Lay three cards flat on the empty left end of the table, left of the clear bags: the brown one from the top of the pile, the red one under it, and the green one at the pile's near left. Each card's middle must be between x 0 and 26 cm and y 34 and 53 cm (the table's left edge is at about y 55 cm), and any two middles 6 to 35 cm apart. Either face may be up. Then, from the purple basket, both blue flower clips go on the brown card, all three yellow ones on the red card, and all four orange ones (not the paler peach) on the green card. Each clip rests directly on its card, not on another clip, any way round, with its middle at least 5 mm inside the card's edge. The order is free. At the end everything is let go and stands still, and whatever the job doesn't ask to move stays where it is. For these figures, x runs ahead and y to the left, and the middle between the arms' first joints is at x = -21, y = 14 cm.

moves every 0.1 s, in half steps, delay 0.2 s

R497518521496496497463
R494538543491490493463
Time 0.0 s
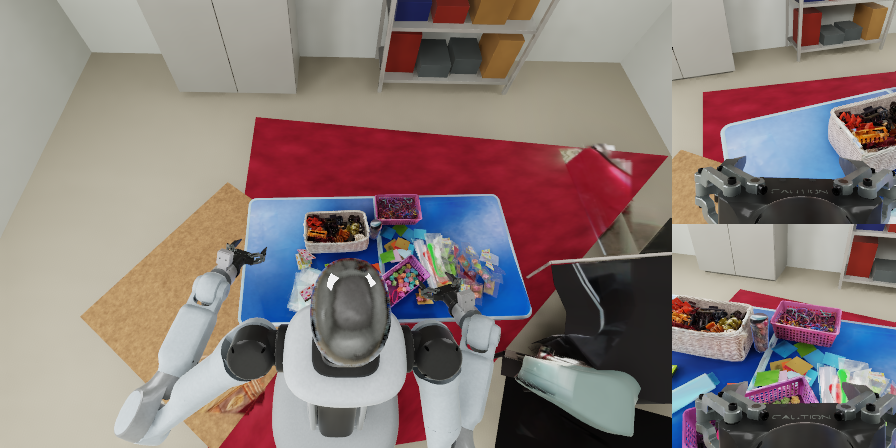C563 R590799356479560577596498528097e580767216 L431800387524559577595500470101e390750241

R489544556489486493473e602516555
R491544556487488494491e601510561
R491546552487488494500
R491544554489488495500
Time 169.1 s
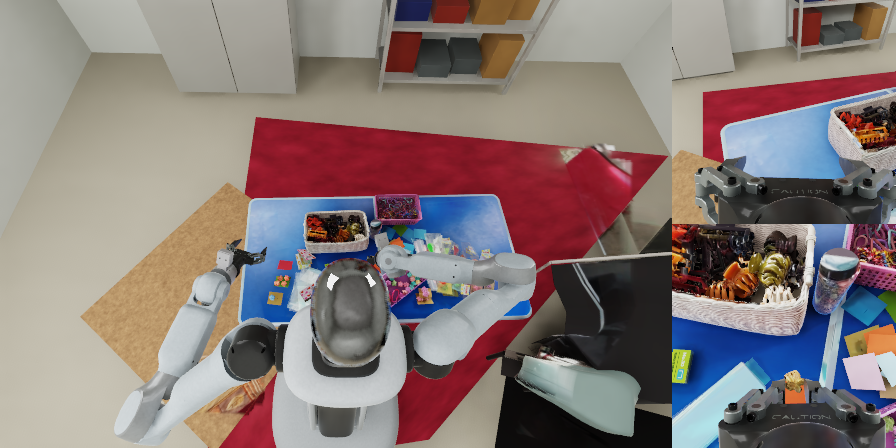C563 R538837385490592537595498530021e627733331 L431800387524559577595500470101e390750241

R433506499502484500490
R433506499500484500490
R432506501502484500490e460526530
R434508503502484500490e459524528
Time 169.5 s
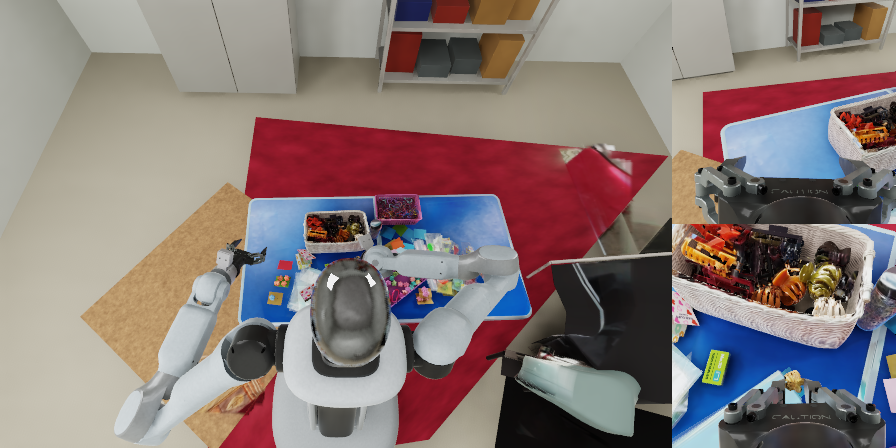C563 R524838384485592537591498541021e619737338 L431800387524559577595500470101e390750241

R429508499500486502490
R432506503502486502490
R432506501502484500490
R434508501502484500490
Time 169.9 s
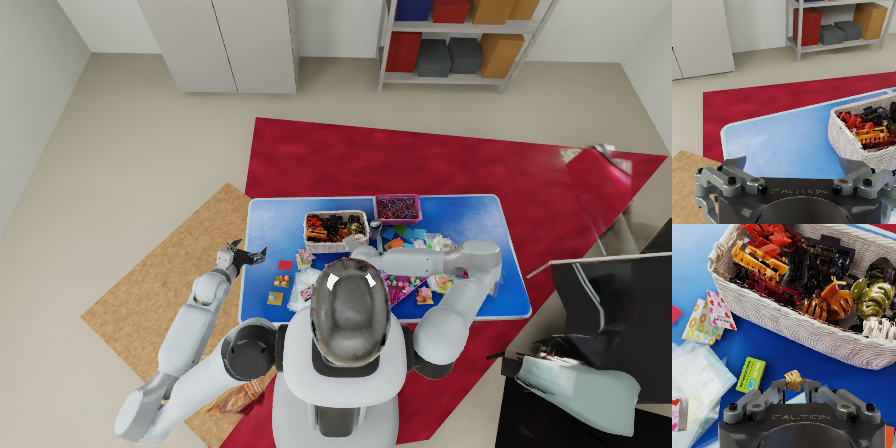C563 R509840384480591536586498551021e609741344 L431800387524559577595500470101e390750241

R434508503502484500490
R436510502502486500490
R432508503502488500490e442496534
R434510501500488500490e440492534
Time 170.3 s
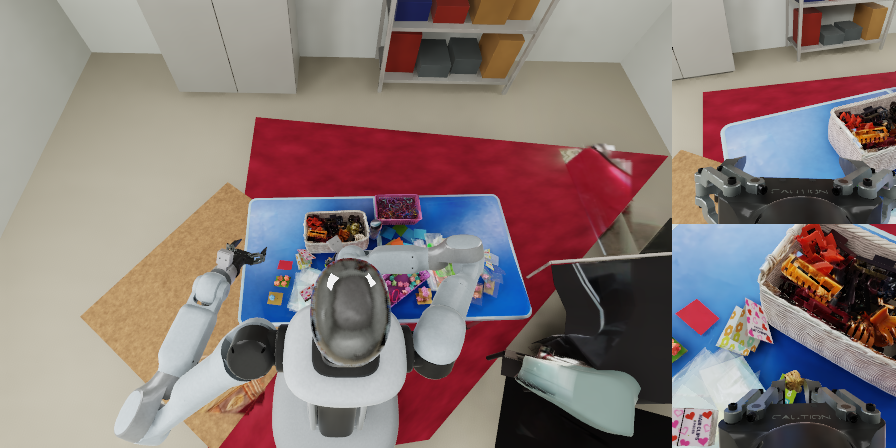C563 R496841384477591535580498559021e600743349 L431800387524559577595500470101e390750241

R434506505502486500490
R436508506502486500490
R434508503502486500490
R434508505504486499490
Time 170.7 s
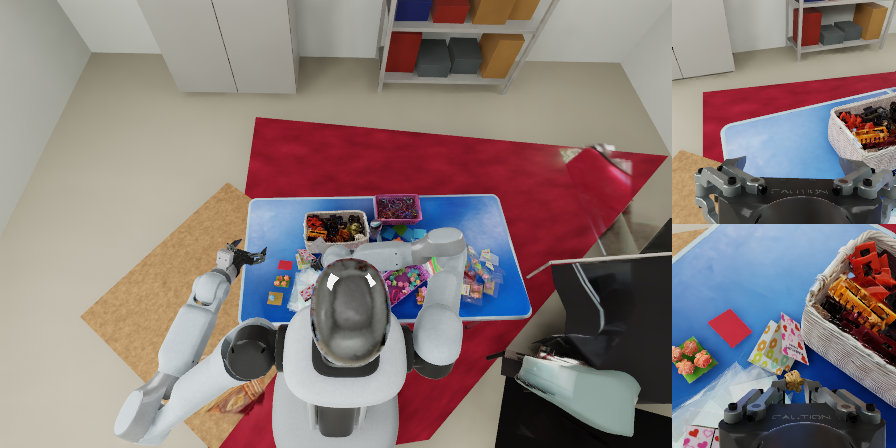C563 R480843383472590533573498568021e587743355 L431800387524559577595500470101e390750241

R434508503504484499490e440488522
R436510501502482500490e440484520
R436506506502480500490
R438508506504480499490
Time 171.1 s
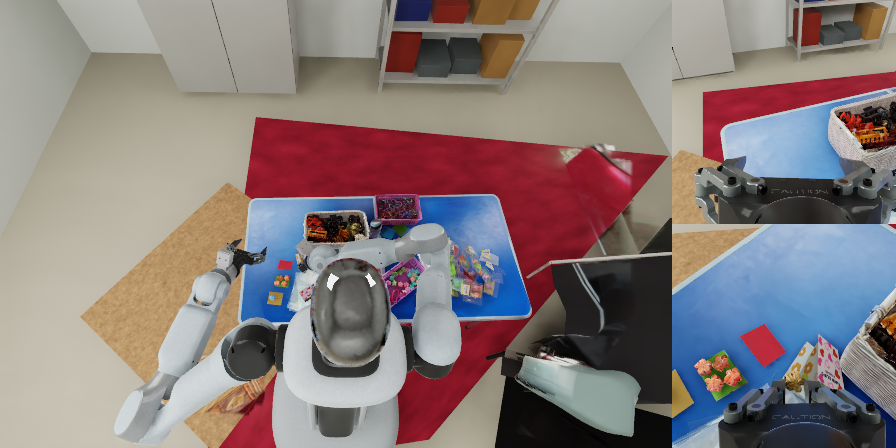C563 R466845382468590531565497576021e576743358 L431800387524559577595500470101e390750241

R465504507504488499490
R470506504502492500490
R464506505502490500490e461488507
R460504501502490500490e457486508
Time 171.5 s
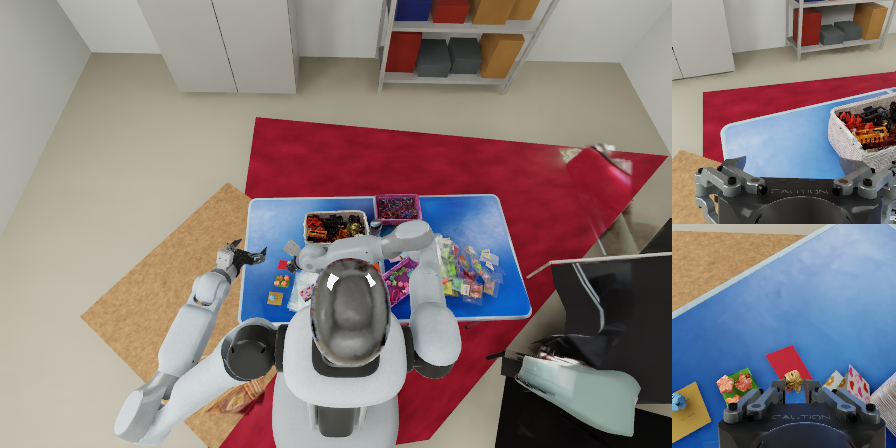C563 R457847382465589528557496582021e567742360 L431800387524559577595500470101e390750241

R481502509
R487508510
R487512508500498500490
R484514504
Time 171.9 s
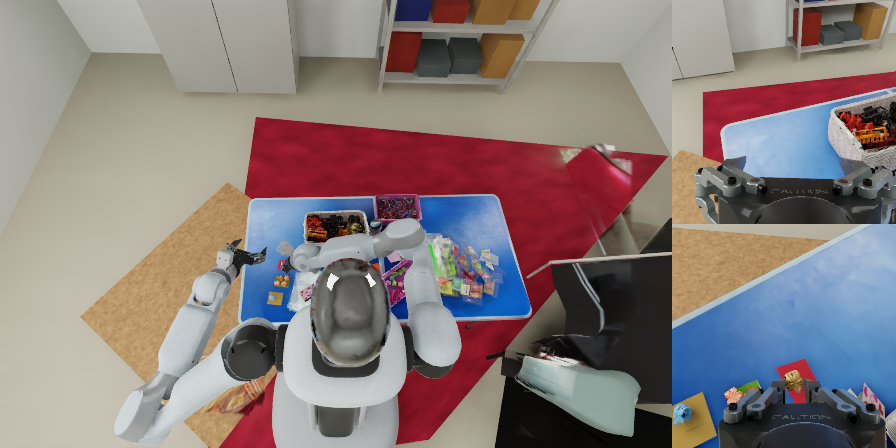C563 R451848382463589528553495585021e561741361 L431800387524559577595500470101e390750241

R491512505
R492510503500498500490
R492508503
R494508503
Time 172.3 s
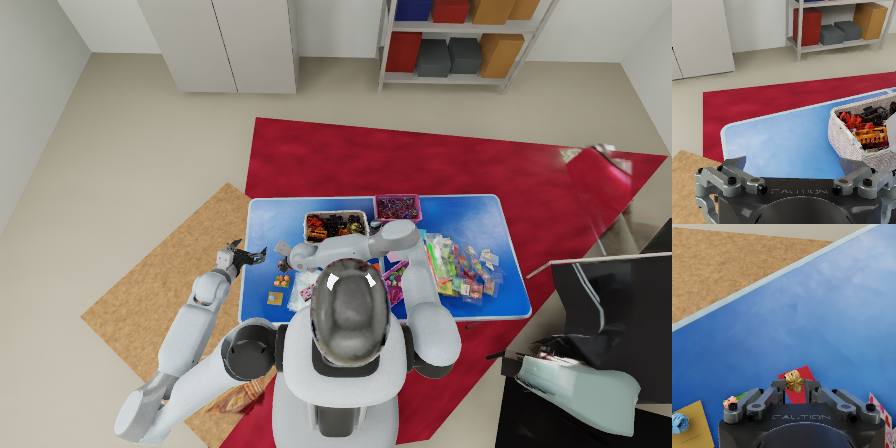C563 R448850383463589527551496586021e559743360 L431800387524559577595500470101e390750241

R492506501
R492506503
R494504503
hold
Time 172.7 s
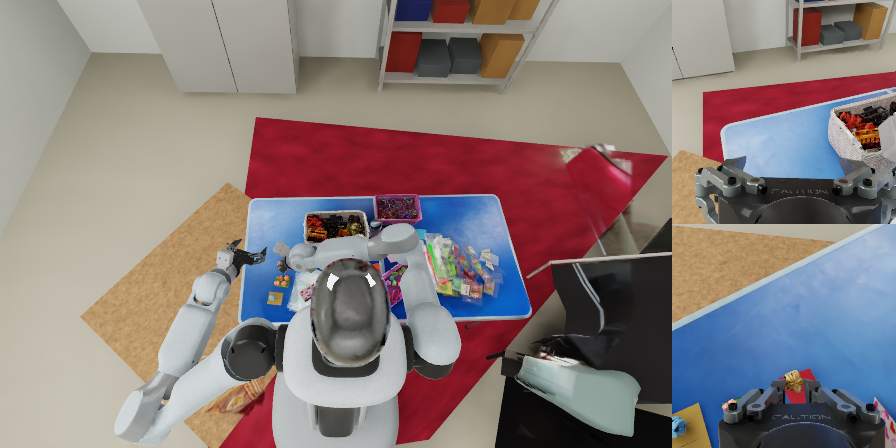C563 R447852383463589527551495586021e558746358 L431800387524559577595500470101e390750241

hold
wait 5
R500504500
R500508500
R502512498
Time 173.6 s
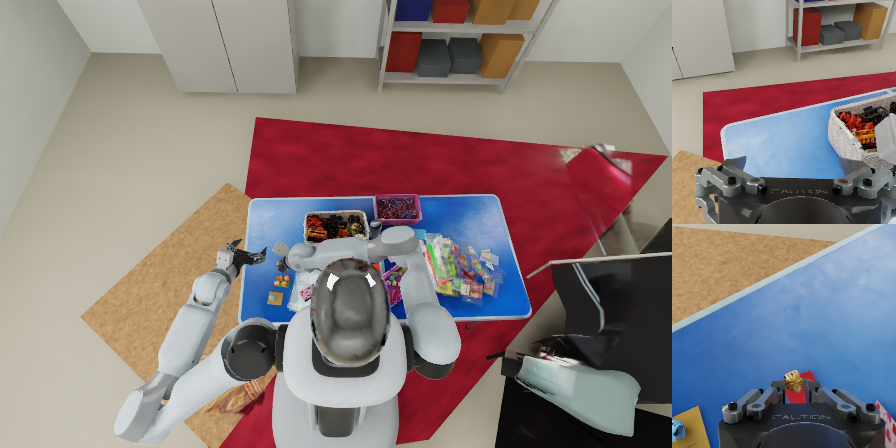C563 R446852383463589527551496586021e558749357 L431800387524559577595500470101e390750241

R502508498
R500508500
R500512500
R500514498
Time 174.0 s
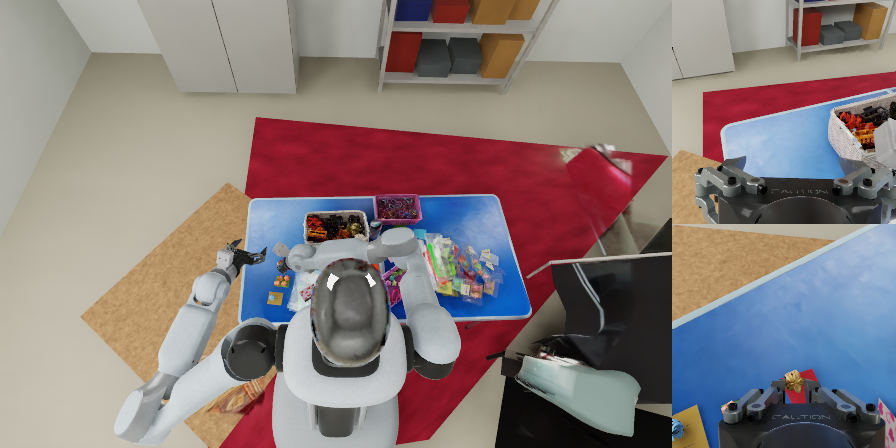C563 R446854383463589527551496586021e558750356 L431800387524559577595500470101e390750241

R502510500
R500508500
R500508502
R502510500
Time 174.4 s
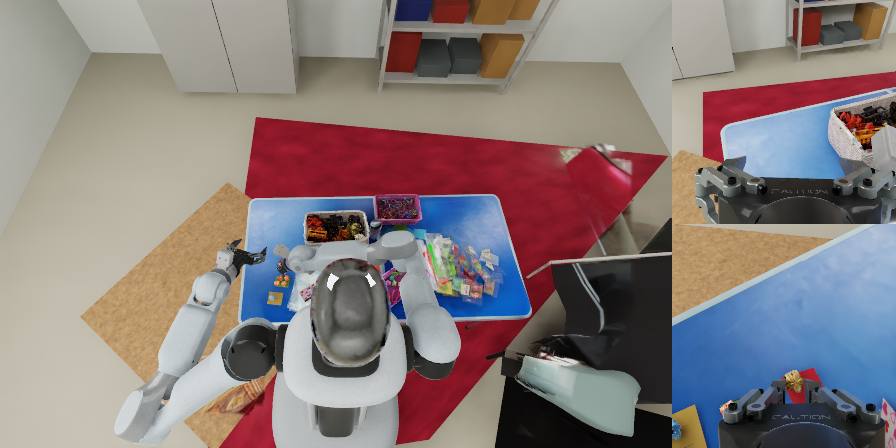C563 R446856383462589527551496586021e558753355 L431800387524559577595500470101e390750241

R502508500
R500508500
R500510500
R500510498
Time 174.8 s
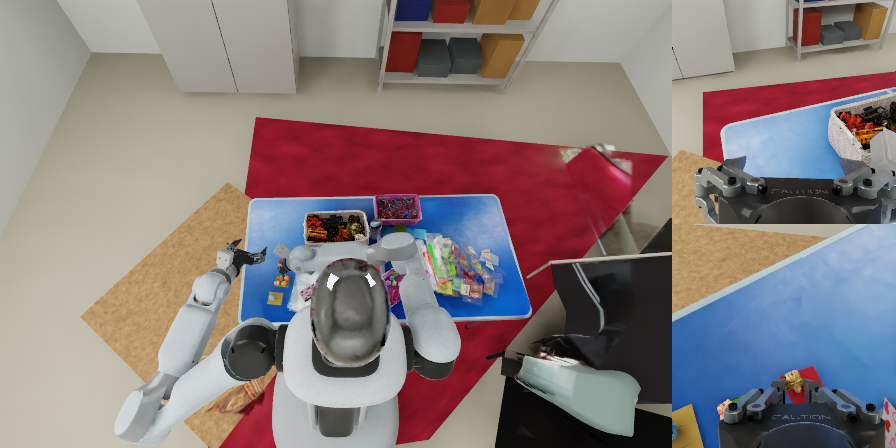C563 R446858383463589527551496586021e558755354 L431800387524559577595500470101e390750241

R502510500
R500500500
R500500500
hold
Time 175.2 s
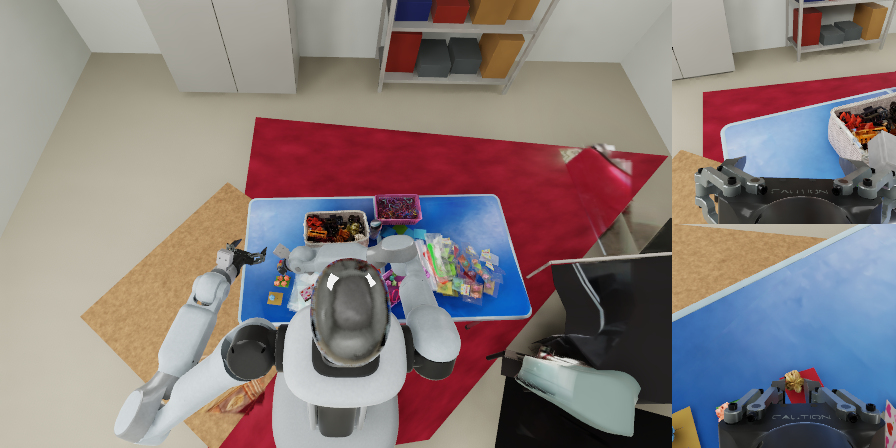C563 R446858383462589527551496586021e558756353 L431800387524559577595500470101e390750241

hold
hold
hold
R502502500500500500514
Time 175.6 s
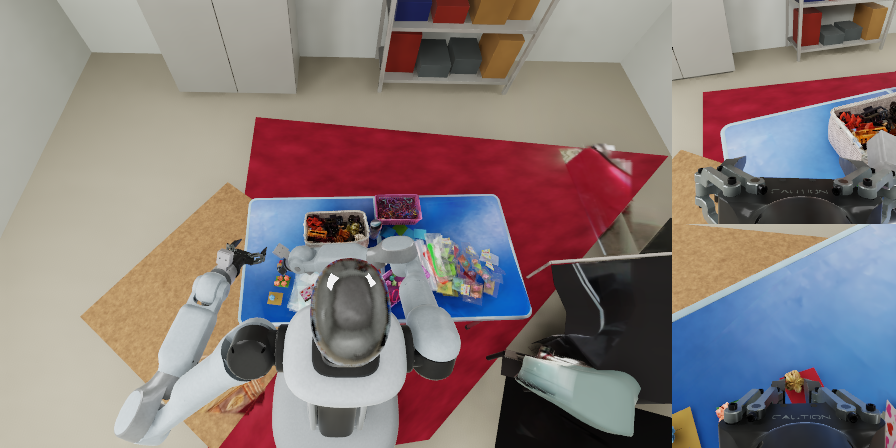C563 R446858383462589526551496586021e558757353 L431800387524559577595500470101e390750241

R502502500500500500507
hold
hold
hold
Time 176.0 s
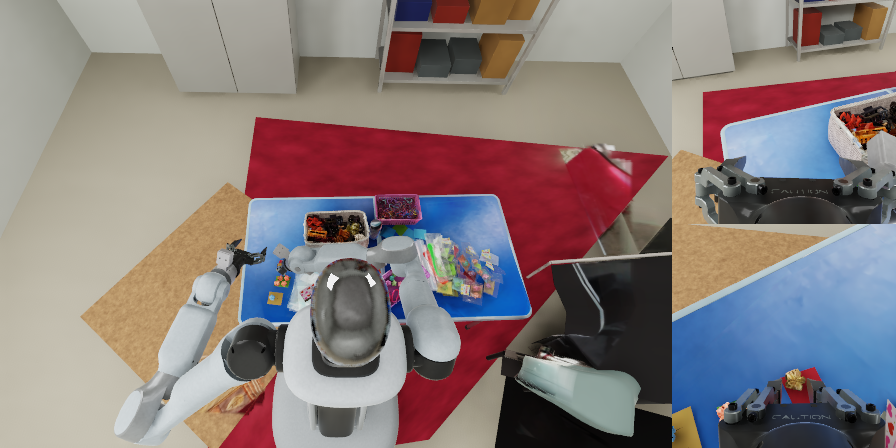C563 R446858383462589526551496586028e560756353 L431800387524559577595500470101e390750241

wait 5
R519460489
R540420479
R555406489500490500500
R566416497497480496500e568400541
R576434510497482492500e554382543
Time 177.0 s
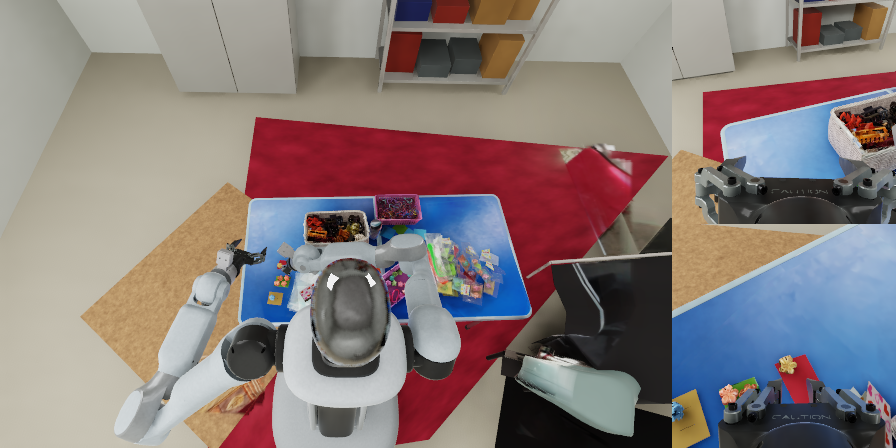C563 R456846380463590524548497588028e570748356 L431800387524559577595500470101e390750241

R571444515499482492500
R567462505497484494500
R568470507497486494500e538418511
R569478505497486492500e533420508
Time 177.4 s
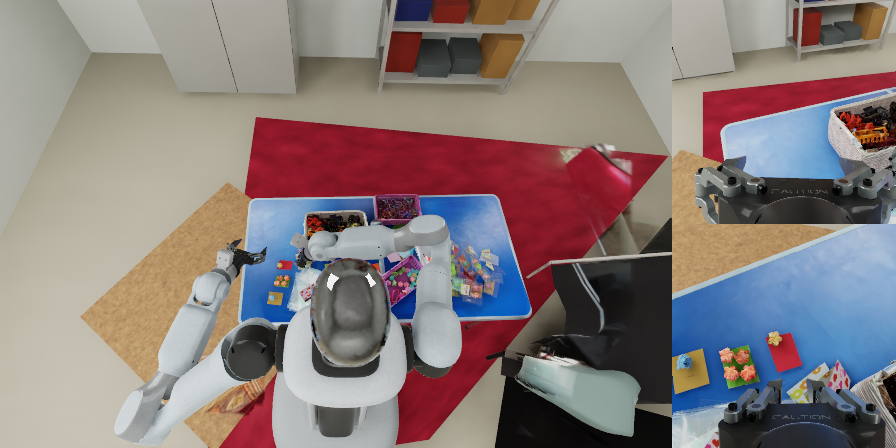C563 R469837382464592518538497593028e579732361 L431800387524559577595500470101e390750241

R570480507499486494500
R573490504499486494500
R573494500497488494500e528436496
R571496501497488494500e520434497
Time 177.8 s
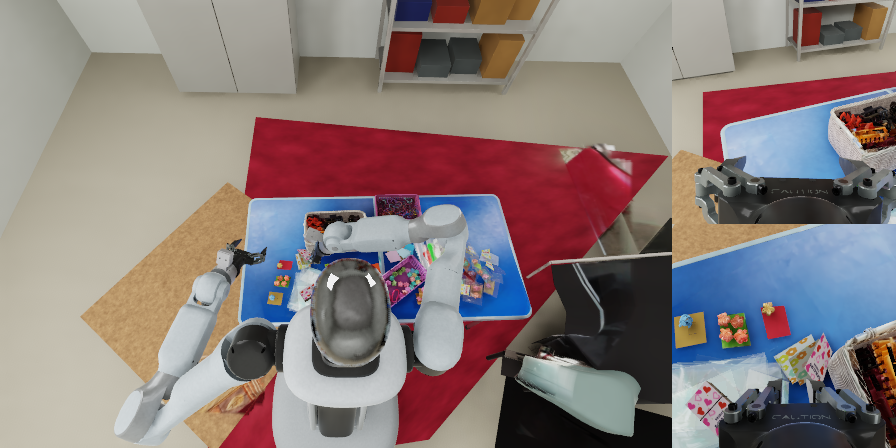C563 R484834382467594512528498596028e587719361 L431800387524559577595500470101e390750241

R573498504499488494500
R573504502499488494500
R573504500497488494500e513448494
R571502501497488494500e505442495
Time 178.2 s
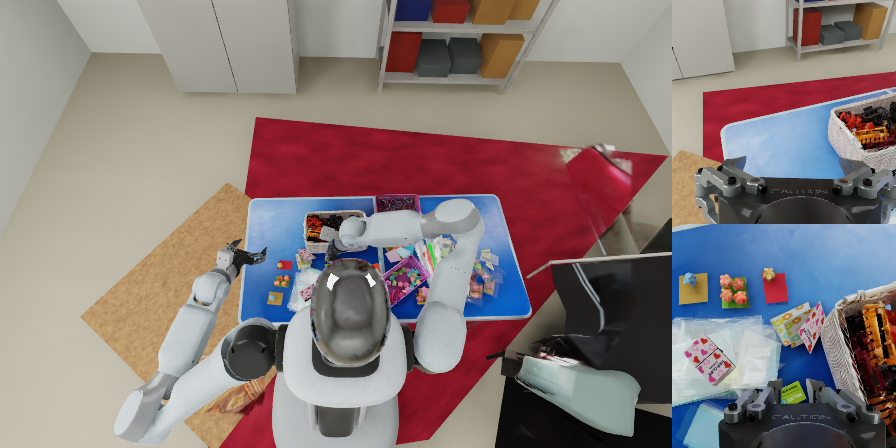C563 R500834382469595506518500598028e593707360 L431800387524559577595500470101e390750241

R575500506499488492500
R573502500497488492500
R573502502497488494500
R571502505499488494500e511464490
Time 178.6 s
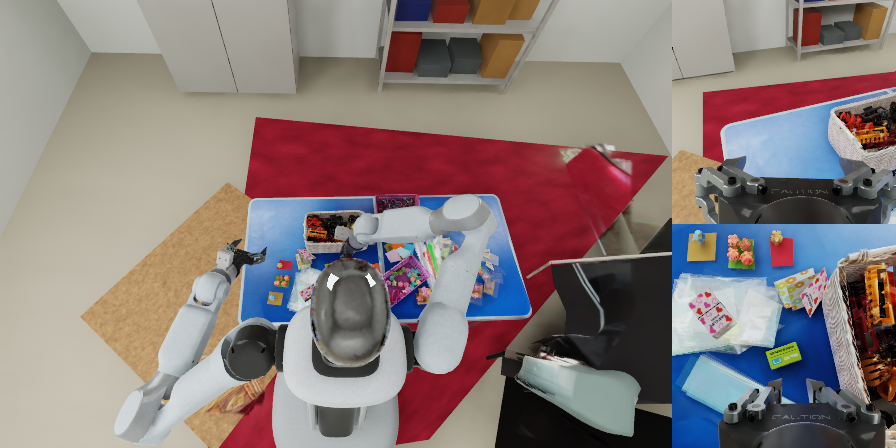C563 R515835381473596501508501600028e596699358 L431800387524559577595500470101e390750241

R573502506499490494500e509464491
R573500504499490494500
R575500506497490494500
R573500504497488494500
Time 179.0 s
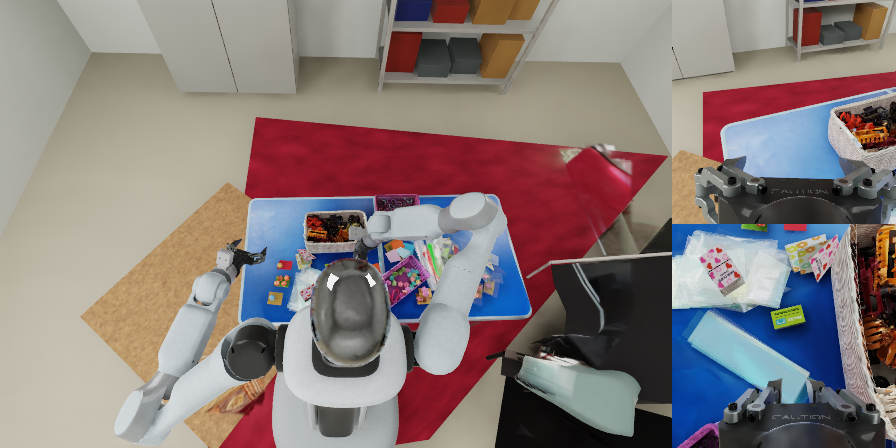C563 R530836381477597497499503600028e599694356 L431800387524559577595500470101e390750241

R574500508499488494500
R573500506499490494500
R573500506497490494500
R571498505497488494500e528500482
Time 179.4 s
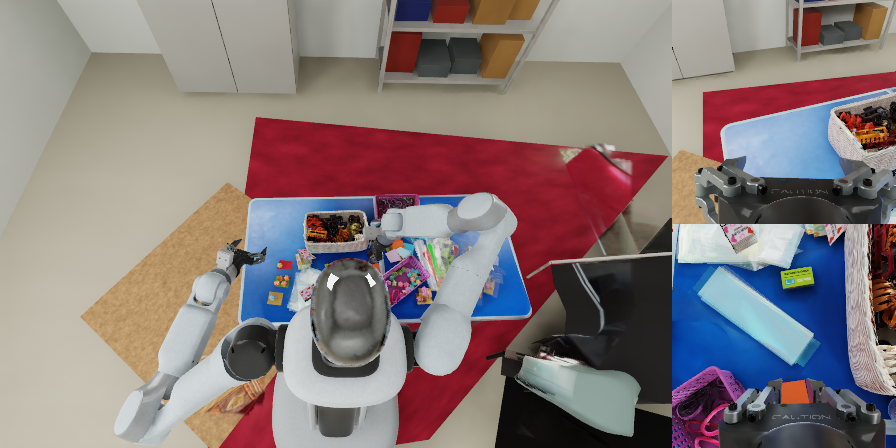C563 R545837381481598493490506599028e603692353 L431800387524559577595500470101e390750241

R574498508499488494500e532502482
R568498507497490496500
R569498505497488494500
R573498506499488492500
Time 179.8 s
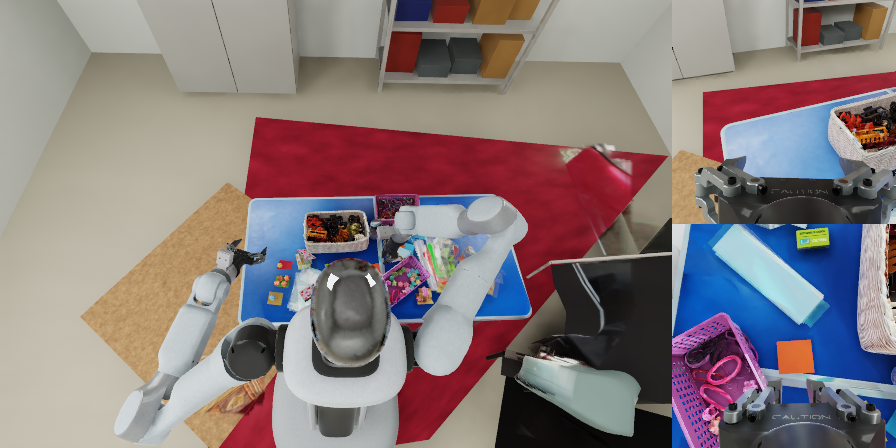C563 R559837380486598488481509598028e607690350 L431800387524559577595500470101e390750241

R573498506499490494500
R573496504497490494500e528504482
R573496506497488494500e530506480
R565502505499488496500
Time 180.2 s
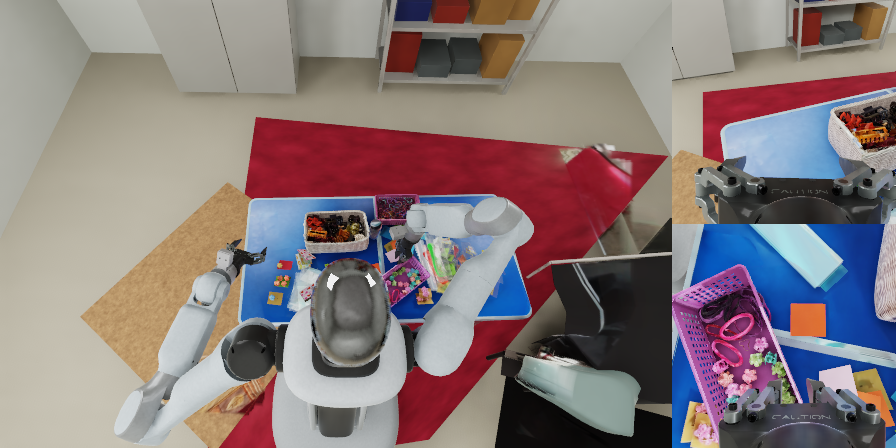C563 R574837380491599485473512596028e610690348 L431800387524559577595500470101e390750241

R567510503499488494500
R542506500497494496500
R522522499500498498500
R518536496
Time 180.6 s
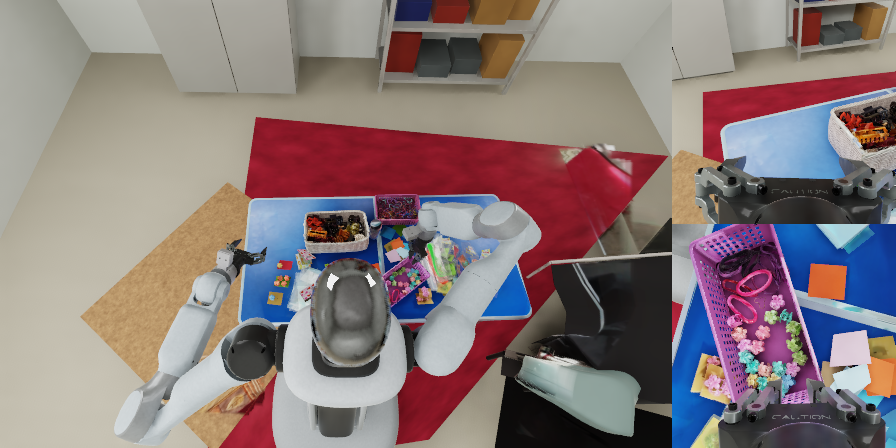C563 R585838381495599484466514593028e613692346 L431800387524559577595500470101e390750241

R519540491498498498500
R512520498
R502518502e506518499
R498520500e506522499
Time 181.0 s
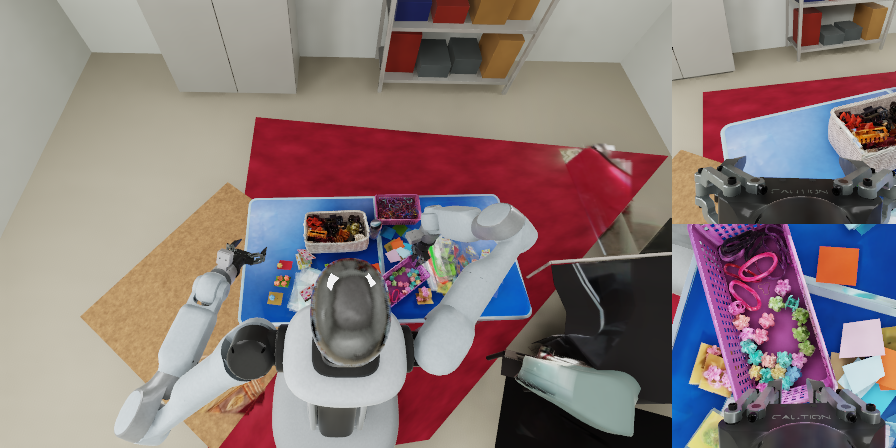C563 R589844379496598483465515593028e613695347 L431800387524559577595500470101e390750241

R497522496
R498516500
R496512503
R497512504
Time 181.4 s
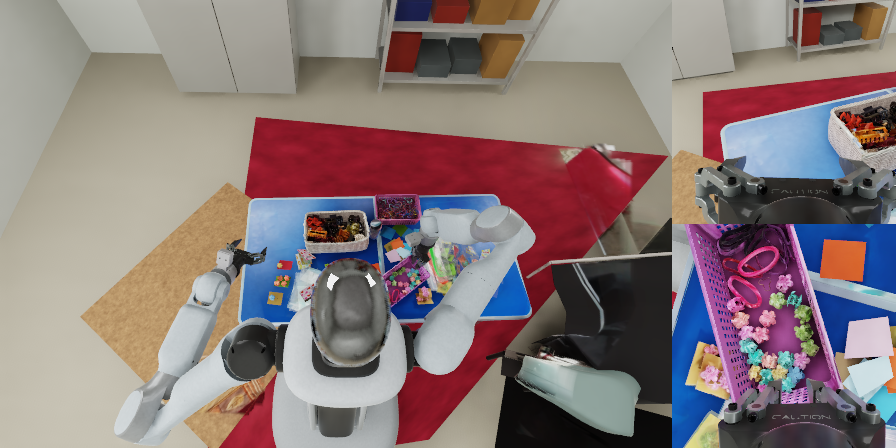C563 R589848378496598483465515593028e614698347 L431800387524559577595500470101e390750241

R497510504
R496510503
R494510503
R494508503
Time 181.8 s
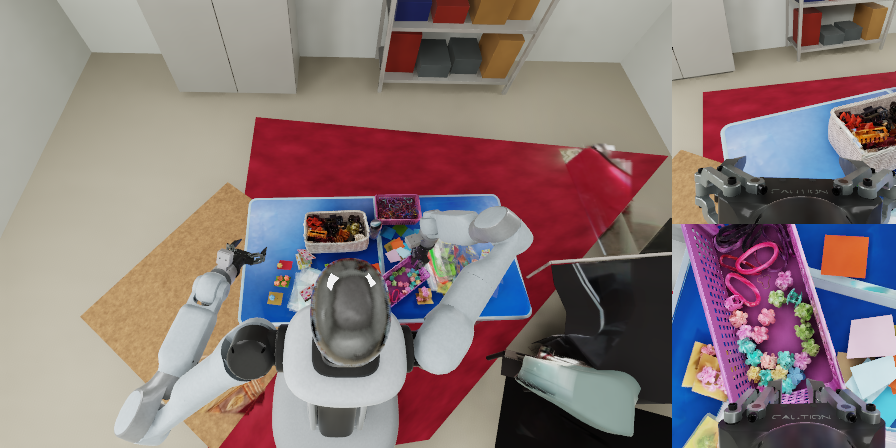C563 R589850378496598483465515593028e613700348 L431800387524559577595500470101e390750241

R495502505
R497500506
R497500506
R497500504
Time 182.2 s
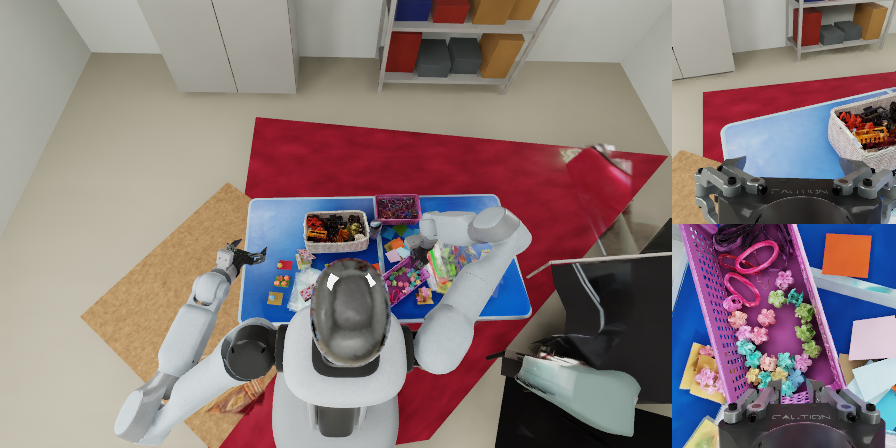C563 R589851378496598483465515593028e613701348 L431800387524559577595500470101e390750241

R495498505
R496498503
hold
hold
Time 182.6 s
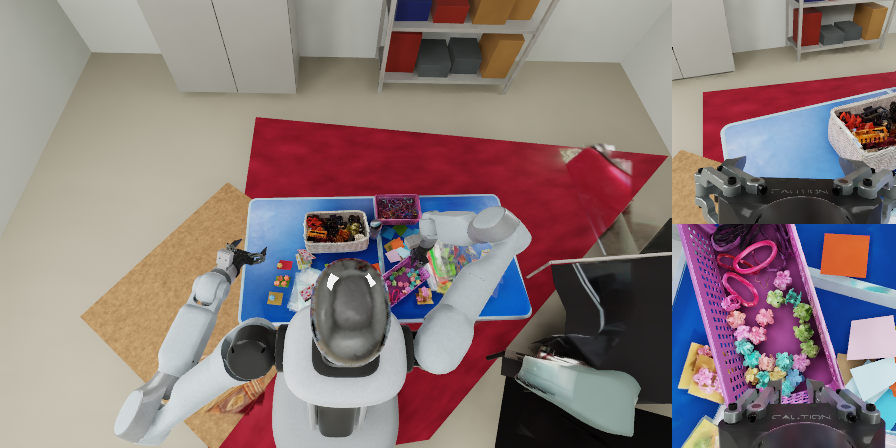C563 R589851378496598483465515593028e613701348 L431800387524559577595500470101e390750241

hold
R498504500
R500508500
R500512498
R502510498
R502510498
R502510500
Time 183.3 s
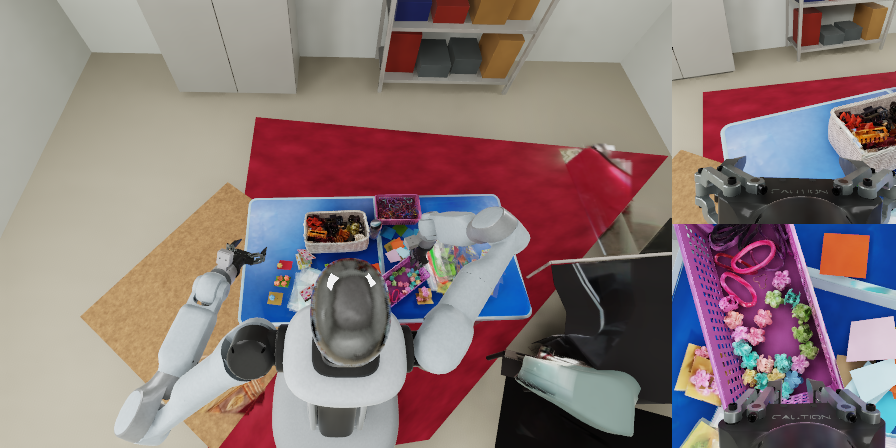C563 R588853378496598483465515593028e613702349 L431800387524559577595500470101e390750241

R502512498
R500508498
R500508498
R500510498
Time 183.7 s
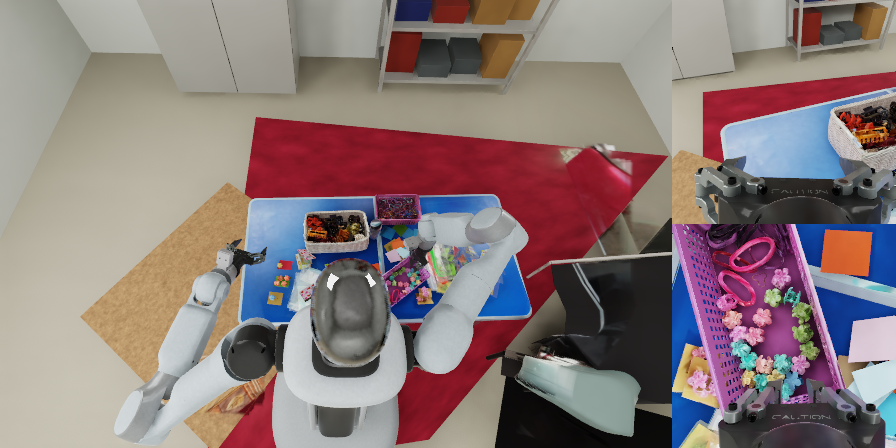C563 R588854378496598483465515593028e612703349 L431800387524559577595500470101e390750241

R502512498
R502512498
R500500500
R500500500
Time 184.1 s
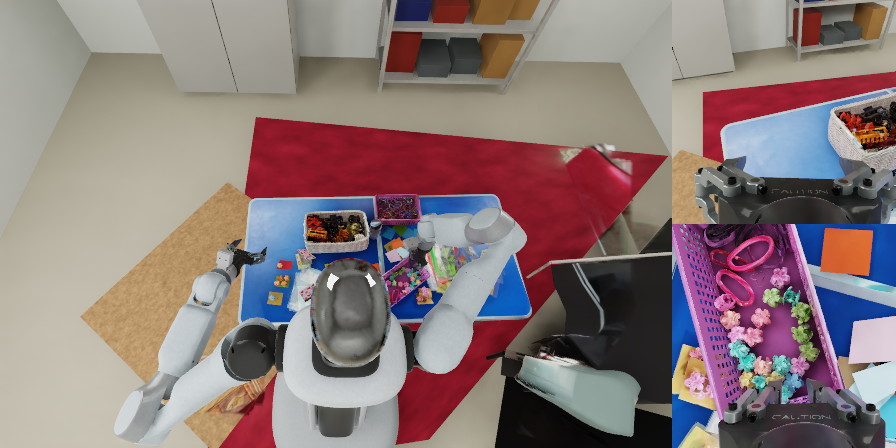C563 R588856378496599484465514593028e612704349 L431800387524559577595500470101e390750241

hold
hold
hold
hold
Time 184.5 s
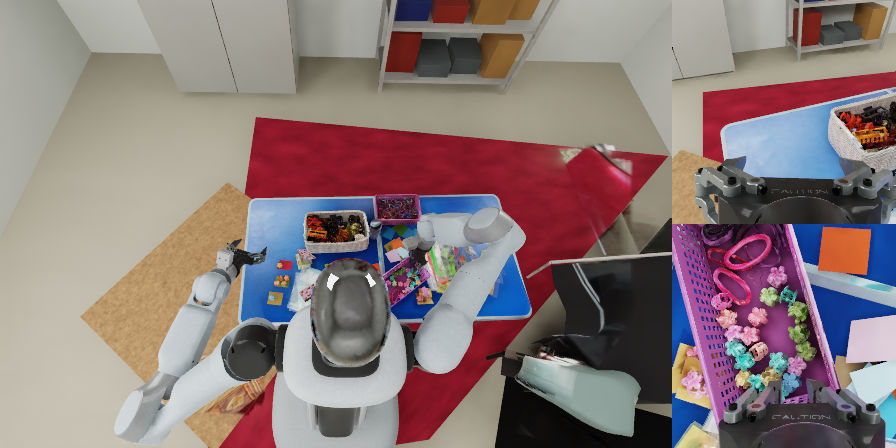C563 R588856379496599484465514593028e612704350 L431800387524559577595500470101e390750241

R499504496
R499506494
R499508492
R501508492
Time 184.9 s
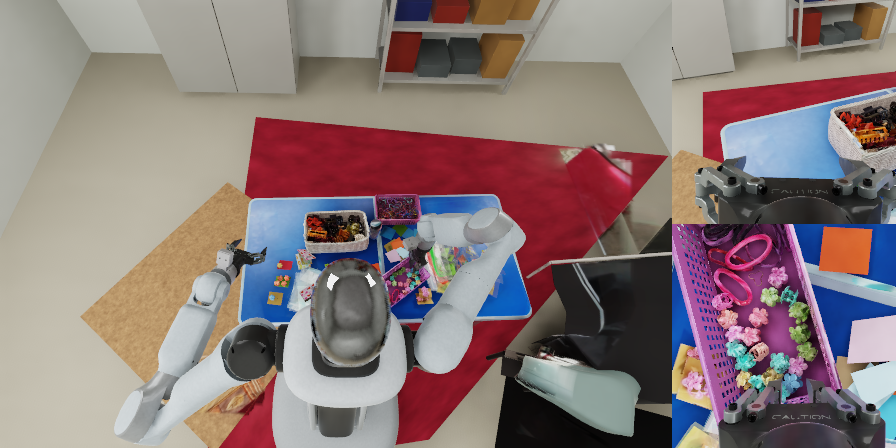C563 R588856378496598483465514593028e612705350 L431800387524559577595500470101e390750241

R501506492
R501504494
R501502496
R503502496
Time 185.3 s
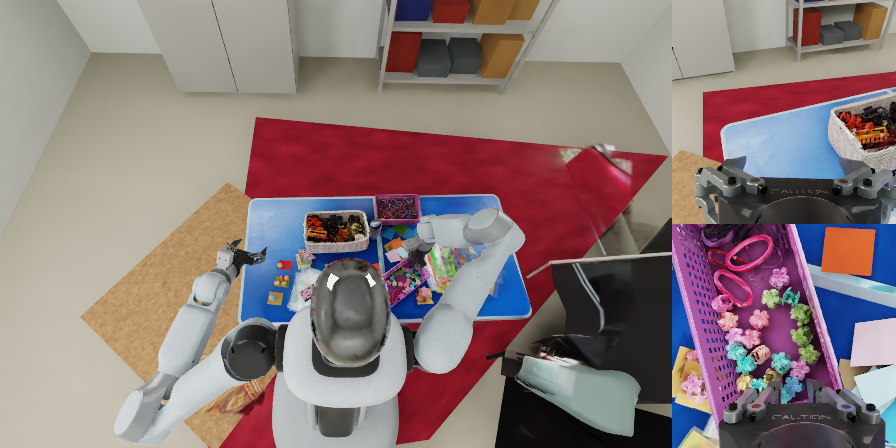C563 R588857378496599483465514593028e612705350 L431800387524559577595500470101e390750241

R504502497
hold
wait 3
R500500498502500500481
R500500500502500500481
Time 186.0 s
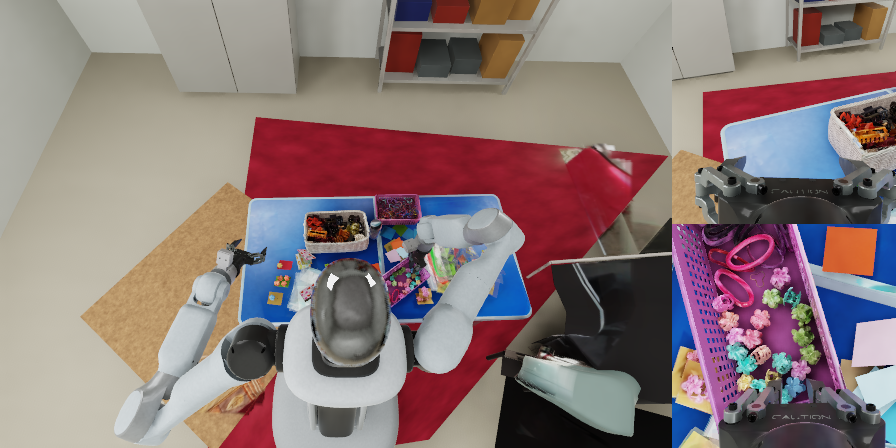C563 R588857377496599483465514593028e612705350 L431800387524559577595500470101e390750241

R500498500500500500488
R500498502500500500489
R500498502500500500489
R500498502500500500489
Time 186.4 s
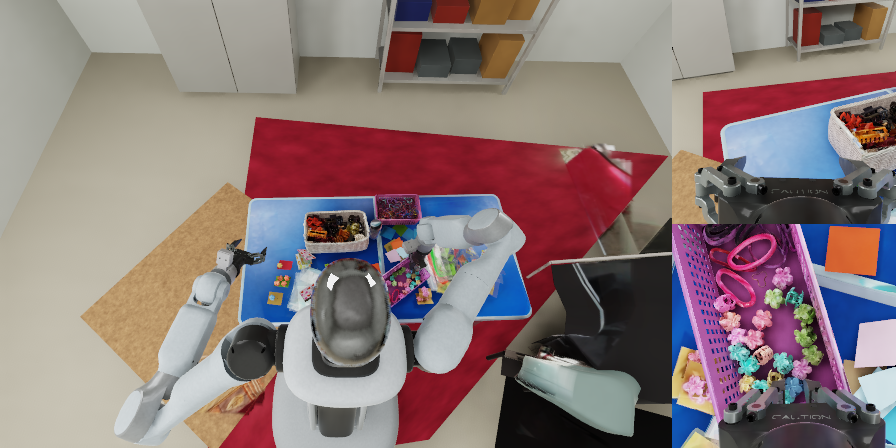C563 R588858377496599483465514593021e612705349 L431800387524559577595500470101e390750241

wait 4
R500494500
R500488500
R498480500
R500476498
R500470498
